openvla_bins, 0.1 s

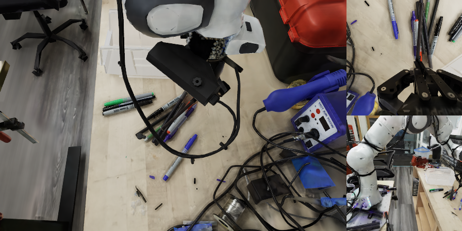R 61 -52 551, -2 47 88, -71 -63 31, 7. Camera 546, 1 -46 -89

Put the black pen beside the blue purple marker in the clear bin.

128 124 123 129 131 131 1
